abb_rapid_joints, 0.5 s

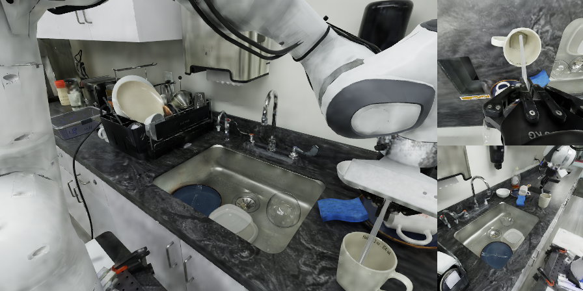R joints -13 9 -29 -121 22 138 -55, 476 -388 169, 27 -1 -96, 6 100 1, 10. Camera 1 -376 507, 66 59 -46, 66 -75 -2
MoveAbsJ [-13.3,8.5,-29.4,-120.7,21.8,138.4,-54.5], vmax, fine, tool0;
g_MoveTo 9.7;

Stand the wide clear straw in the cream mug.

MoveAbsJ [-13.6,9.9,-29.2,-119.8,22.3,138.9,-55.2], vmax, fine, tool0;
g_MoveTo 0.2;
